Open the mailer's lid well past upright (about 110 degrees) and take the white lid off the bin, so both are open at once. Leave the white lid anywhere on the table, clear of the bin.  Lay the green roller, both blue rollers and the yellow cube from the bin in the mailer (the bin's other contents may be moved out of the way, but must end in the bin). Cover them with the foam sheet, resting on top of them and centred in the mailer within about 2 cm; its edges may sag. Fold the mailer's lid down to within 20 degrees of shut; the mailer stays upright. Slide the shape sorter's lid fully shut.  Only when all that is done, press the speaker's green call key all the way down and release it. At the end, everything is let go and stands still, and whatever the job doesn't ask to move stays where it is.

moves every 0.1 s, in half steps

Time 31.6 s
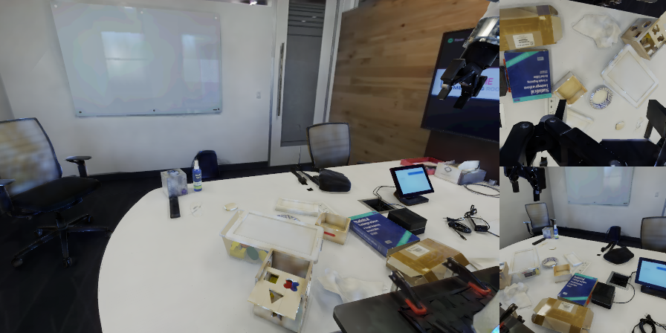C520 R643518434468595497412469465088e650457316

R511528500499508504500
R523554497498516510500
R523554497498516510500
R527568499498520513500
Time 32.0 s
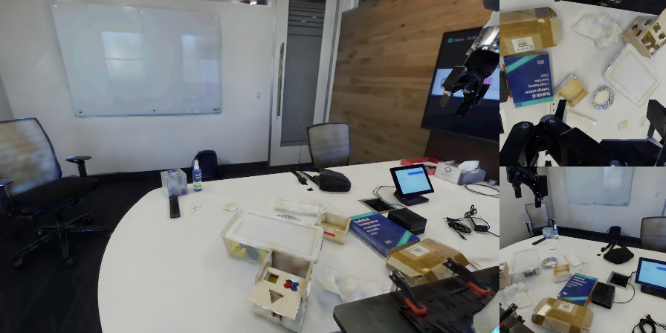C520 R645524433466594497411466470088e650457316

R527574499500522514500
R533584499500526517500
R524564499500520514500
R525566497500520514500
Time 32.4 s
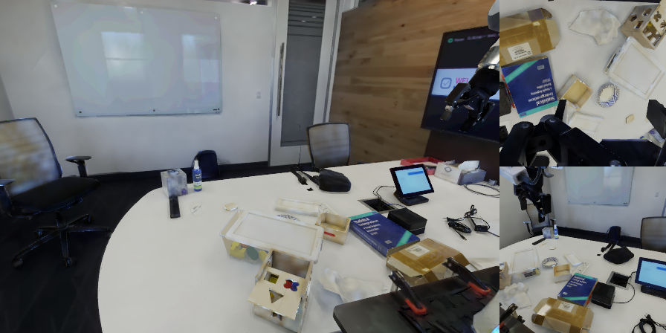C520 R650535433459591499410460480088e651457317

R525570500501522516500
R531582500501524516500
R527564499501518513500
R528568497501518513500
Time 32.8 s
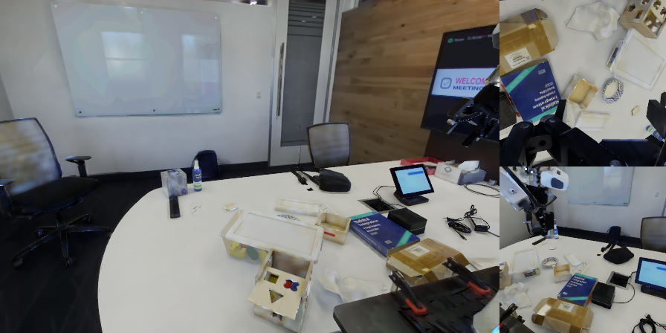C520 R654545432454589503412454490088e651457318

R530570502501520513500
R535582502501524516500
R528564500503518511500
R530568499503518511500
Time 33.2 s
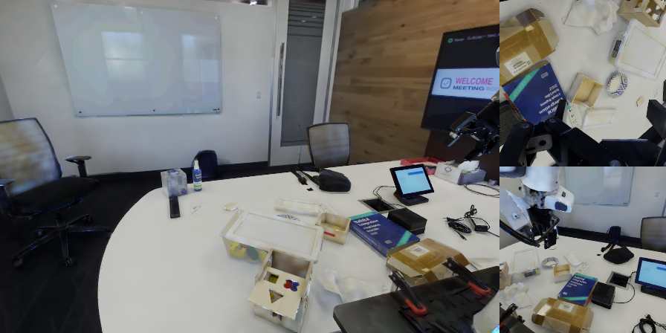C520 R658555432449586507414448500088e652457322

R531572500501520513500
R537582500501524516500
R533566499501518510500
R533570499501518510500
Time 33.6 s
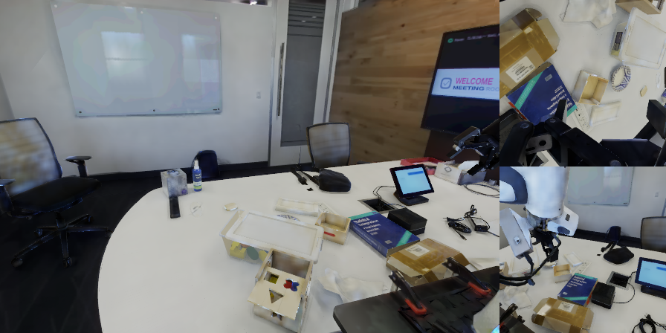C520 R662565431444582512418443509088e652456328

R533572502500520511500
R538582502500522514500
R533566502500516508500
R534572503499518507500
